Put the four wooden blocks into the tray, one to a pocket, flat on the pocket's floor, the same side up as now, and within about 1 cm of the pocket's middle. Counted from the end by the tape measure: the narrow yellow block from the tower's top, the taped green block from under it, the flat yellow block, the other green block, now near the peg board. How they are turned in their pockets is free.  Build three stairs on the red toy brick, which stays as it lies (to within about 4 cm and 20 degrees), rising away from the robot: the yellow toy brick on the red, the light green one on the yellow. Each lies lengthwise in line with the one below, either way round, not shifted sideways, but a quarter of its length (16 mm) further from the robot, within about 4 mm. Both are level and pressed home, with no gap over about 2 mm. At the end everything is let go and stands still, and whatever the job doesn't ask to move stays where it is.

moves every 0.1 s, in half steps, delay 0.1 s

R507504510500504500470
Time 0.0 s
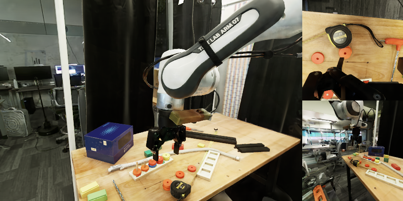C514 R512583371493599489419488443083e604468312

R515506523500510500470
R531512548502520498472
R542518569502530498482
R542520571504530498492
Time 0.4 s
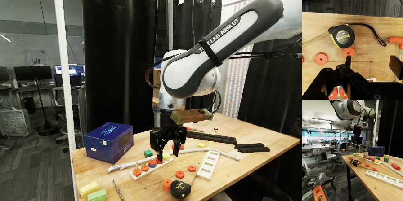C514 R516584375493599489415488449053e604468313

R546522577504532498500
R547524579506534496500
R551524583506536496500
R553526585506536496500
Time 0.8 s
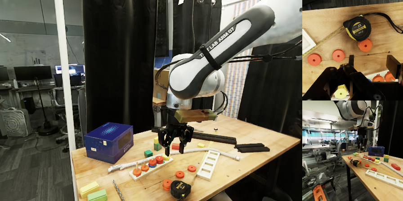C514 R523587386492599491408489463053e604468316

R553526587504538496500
R553526587504538496500
R551524589504538496500
R549524591504538494500
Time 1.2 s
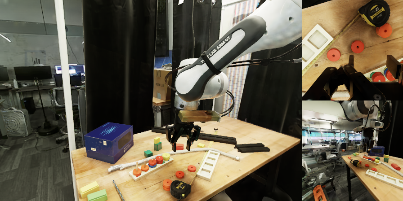C514 R532591398492599494402491480053e602468319

R547522593504538494500
R546522595504538494500
R546522595502538494500
R546524597502538494500
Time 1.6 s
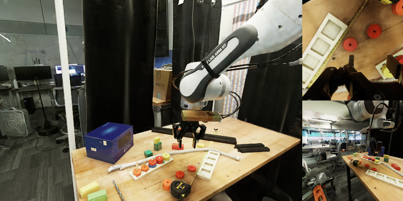C514 R539594408493600496400493496053e601469324

R546524597502536494500
R546524597502536494500
R548524597502538494500
R548524599502538494500
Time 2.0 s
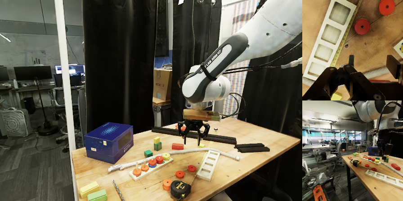C514 R548597421494600498401495516053e598471331

R548524599502538494500
R548526599502538494500
R548526599502538494500
R548528599502536494500
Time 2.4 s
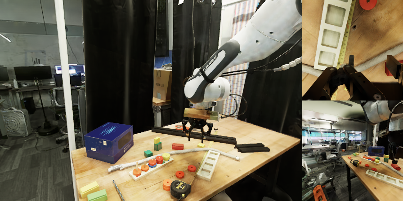C514 R554600432496600499405496532053e596473338

R545526593502534494500
R543530593502534494500
R541530587502532494500
R532528574500526496500
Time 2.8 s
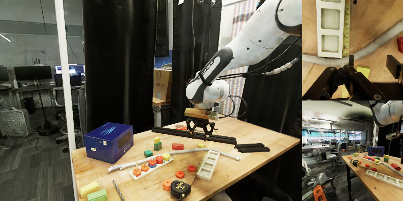C514 R563605444498600500413498549053e594477346

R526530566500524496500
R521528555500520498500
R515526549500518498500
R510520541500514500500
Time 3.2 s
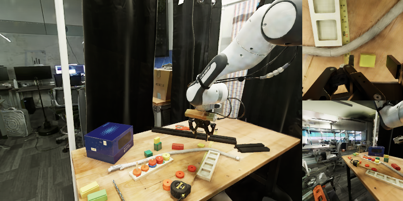C514 R567609451500600500418500557053e592481352

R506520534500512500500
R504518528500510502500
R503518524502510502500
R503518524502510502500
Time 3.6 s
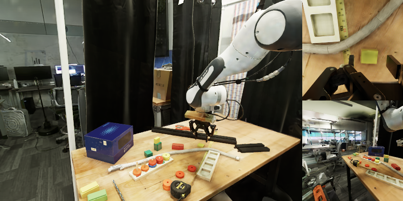C514 R568611453501600499419501559053e591483355

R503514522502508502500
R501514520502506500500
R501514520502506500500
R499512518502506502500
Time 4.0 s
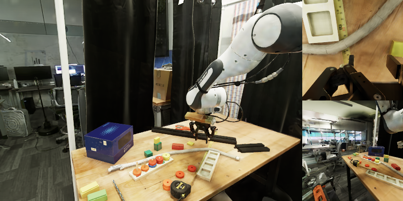C514 R569614454501600499420501560053e590484356

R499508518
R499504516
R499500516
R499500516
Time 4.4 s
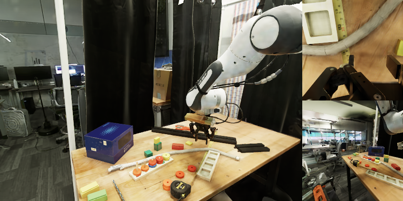C514 R569615454501600499421501561053e590485357

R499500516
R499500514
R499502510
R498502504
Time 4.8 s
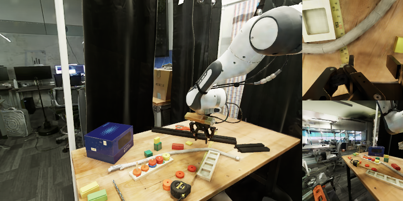C514 R569615456500600500422500562053e590485357

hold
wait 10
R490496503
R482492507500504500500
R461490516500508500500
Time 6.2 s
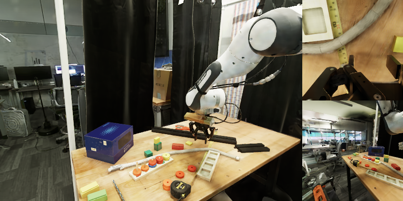C514 R568615457499600500422499563053e589486358

R451492519498510498500
R455496515498508498500
R459504514496506498500
R469508512494506498500
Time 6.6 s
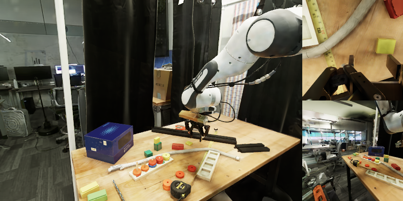C514 R561613459499600503425497566053e588487358

R473508510492506496500
R482508507492506496500
R482508505494504498500
R484508505494504498500
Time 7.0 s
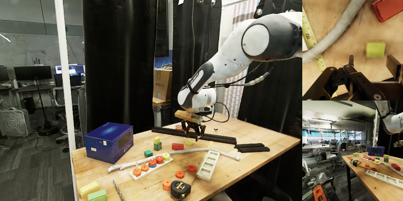C514 R557614461499600503427497568053e586489360

R486506503494504498500
R486506503494504498500
R486506501494502498500
R486506499494502498500
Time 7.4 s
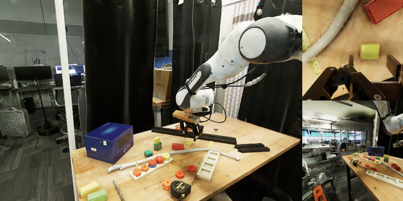C514 R555614463499600503428497570053e584490361

R492506498494502498500
R496504496494500498500
R498504496492500498500
R500502496492500498500
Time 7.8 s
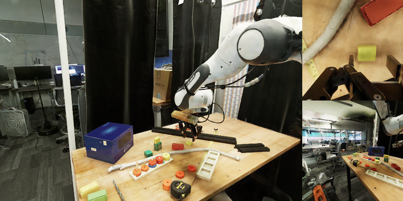C514 R554615463499600503429497570053e584491361

R500502496494500498500
hold
hold
hold
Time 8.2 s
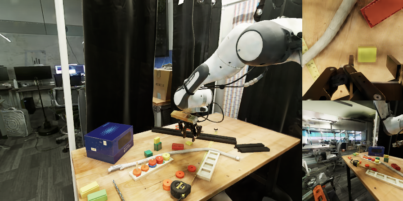C514 R553615463499600500429499570053e583491362

hold
hold
hold
hold
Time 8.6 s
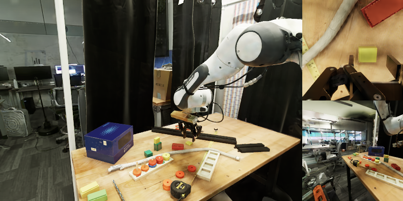C514 R554615463500600500429500570053e583491362

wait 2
R500508498
R500518498
R500526498
R500530498
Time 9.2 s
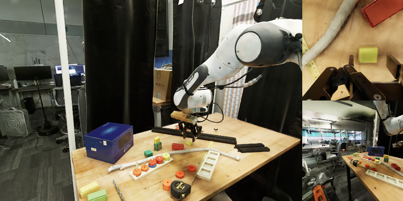C514 R554616462500600500429500570053e583492362

R500528502
R498524506
R498516508
R495510510
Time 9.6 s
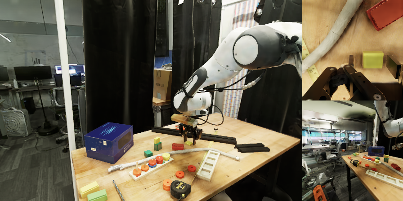C514 R554620461501600498429502571053e582493363

R495506512
R495504512
R495504512
R496506508
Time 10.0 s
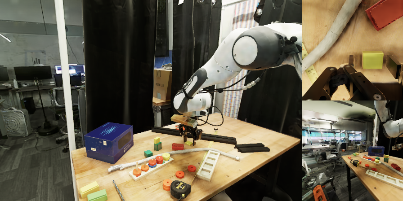C514 R554620462501600499429501571053e582493364

R498504504502500500460
R498504500500500500460
R498500498500500500460
R498500498500500500460
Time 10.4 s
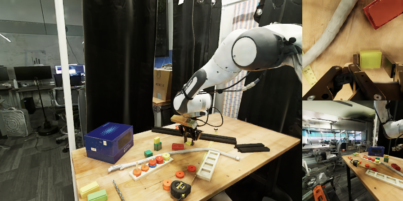C514 R554621463500600500429500571032e582494364

R500498498500500500469
R500500498500500500469
R500500498500500500469
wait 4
R502484498
R502468498
R502438496500498500490
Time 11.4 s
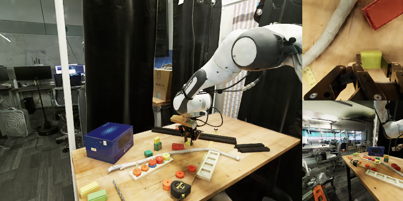C514 R553621463500600500429500570032e582494364

R504412492500494500490
R511406481498484500490
R518412465496472498490
R527440450494458496490
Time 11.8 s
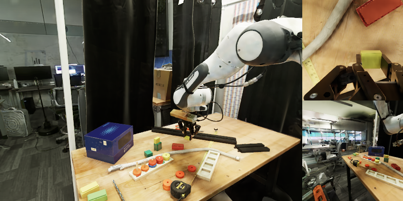C514 R552612464498600503427497568032e584490361

R532466438494450496490
R534484432494444496490
R534492430494442496490
R534492436498440498490
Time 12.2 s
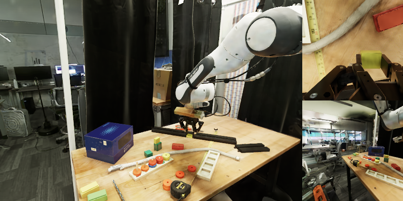C514 R554607458499600501413499550032e587485356

R534490440500440498490
R534490442500440498490
R532490442500440498490
R532490442502440500490
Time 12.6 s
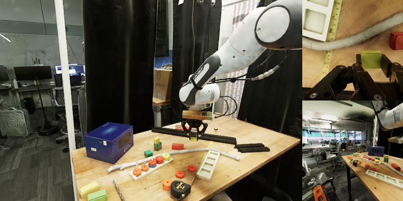C514 R557608450500600499403500523032e589482352

R532490442502440500490
R534490442502440500490
R533488444502440500490
R531488444502438498490
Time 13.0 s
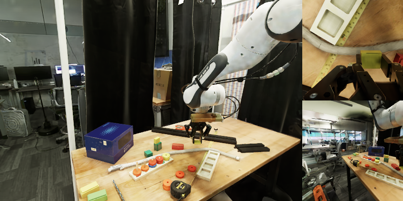C514 R560609443499600499400499495032e592479348

R531488446502438498490
R531490446502440498490
R531490446502440500490
R533490446504440500490
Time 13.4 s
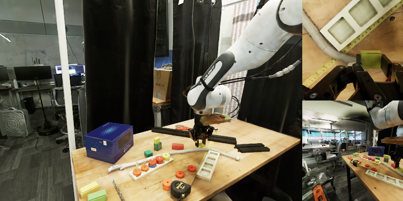C514 R562609435500600498407499463032e595476344

R533490446504440500490
R531490446504440500490
R531490448502442500490
R529492452502446498490
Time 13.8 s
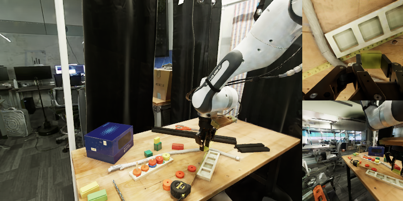C514 R565610428499600499421499438032e598474339

R527494458504450498490
R524500463504456500490
R524504467504460500490
R521502477502472500490
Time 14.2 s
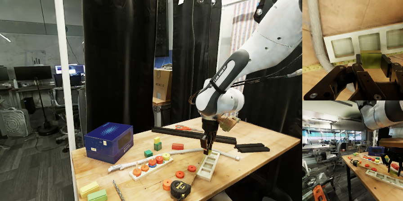C514 R567611423500600499435499424032e599472337

R517504483502480500490
R513506489502484500490
R511508491502486500490
R510510493502488500490
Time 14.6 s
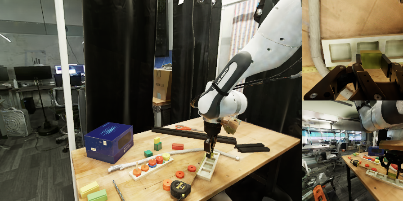C514 R568613420500600499443499418032e599472336

R510506497502490500490
R510510499502492500490
R510512501502494500490
R508512502
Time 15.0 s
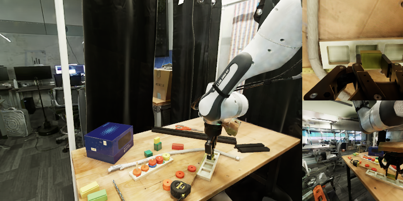C514 R569614419500600499445499417032e599472336

R508508502
R508506504
R508502504
R508502504
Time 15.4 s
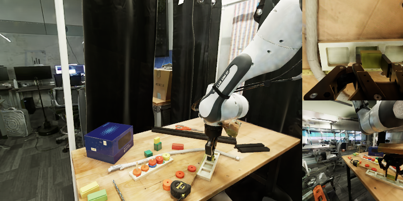C514 R569615419500600499445499417032e599472337

R506502504
R506502504
R504502502
hold
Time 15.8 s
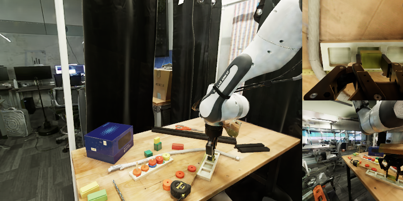C514 R570615420500600500446500416032e599472337

hold
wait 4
R500504500
R500508500
R500512500
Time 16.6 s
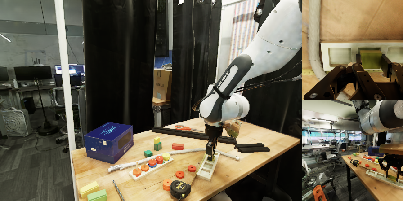C514 R570616420500600500446500416032e599473337

R500514500
R500510500
R498506500
hold
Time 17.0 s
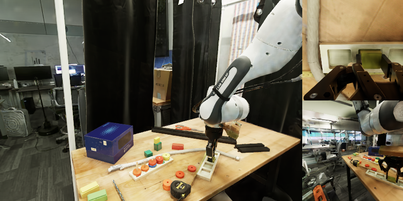C514 R570617420500600500446500416032e599473338

hold
hold
R500500500500500500518
R500500500500500500518
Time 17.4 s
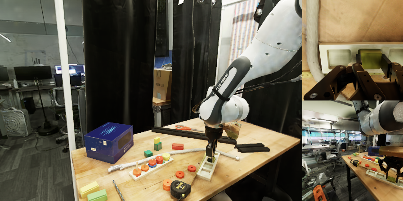C514 R570618420500600500446500416032e599473338

R500500500500500500518
R500500500500500500511
hold
hold
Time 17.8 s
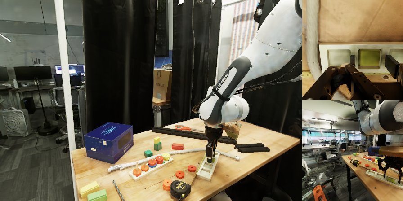C514 R570618420500600500446500416050e599473338

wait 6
R500484500
R500468500
R486440507
R471412514500502500500
R447414521498506500500
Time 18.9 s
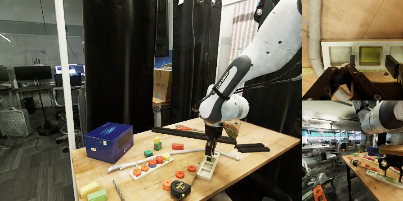C514 R569615421499600501447500415050e599473337

R428428526496508498500
R416446527496510498500
R433468520494510496500
R434480526494510496500
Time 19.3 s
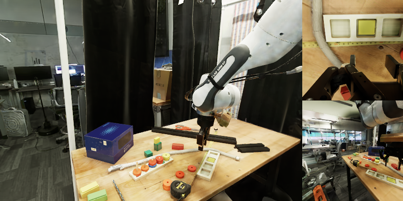C514 R558604426497600503445501416050e599472335

R432488532494512494500
R422490539494512494500
R432492534494510494500
R428492536492510494500
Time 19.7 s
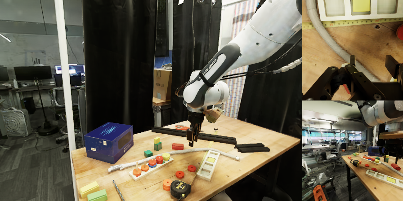C514 R549602430497600503443501418050e596473338

R426490538492512494500
R417488543494514494500
R432490536494512494500
R430490536494510494500
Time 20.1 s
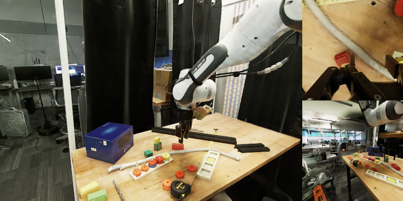C514 R538600435497600502440500420050e591476343

R426490538494512494500
R417486543494512494500
R436490532494510494500
R434492534496510494500
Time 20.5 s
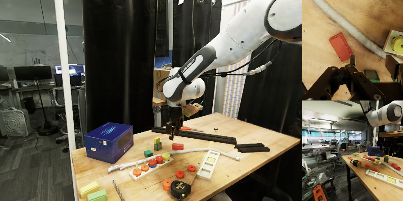C514 R527599440497600502438499422050e587480348

R434494536496512494500
R436492534496512494500
R436496532496510494500
R444498529494510492500
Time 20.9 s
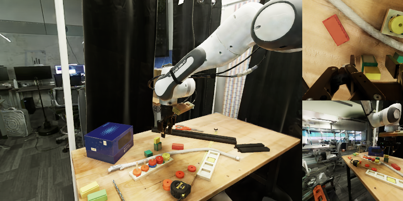C514 R518598445497600502435499424050e582485352

R450500525494510492500
R461500520496508492500
R469502516496508494500
R475504513496508494500
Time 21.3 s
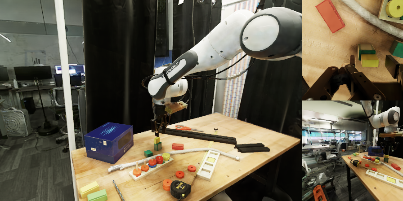C514 R511599449497600501434499425050e578489356

R479504511496506494500
R479504509496506494500
R482502505496506492500
R484504501496506492500
